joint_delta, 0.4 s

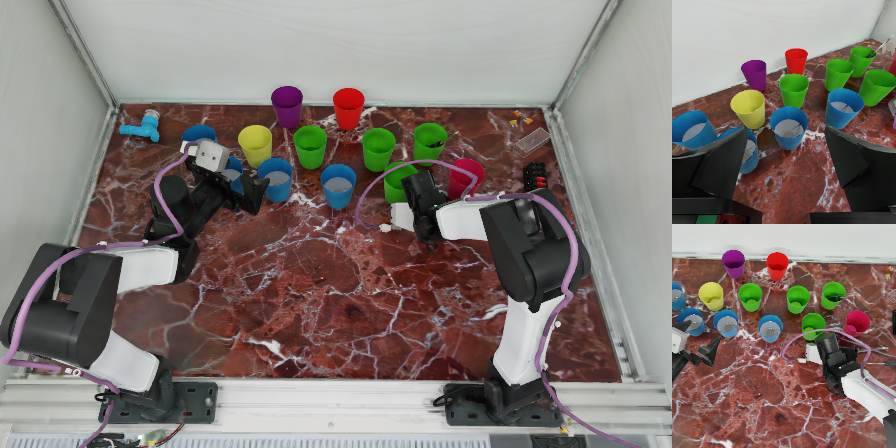R joints 22 109 53 -7 34 -71, 390 -286 32, 55 -39 -73, -80 -2 -59, 8. L joints -12 87 29 56 17 0, 402 170 174, 87 -49 -4, -49 -87 1, 90. Camera -170 -6 923, 52 0 -86, 1 -100 1

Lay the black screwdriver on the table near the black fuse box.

R496505497478505493520
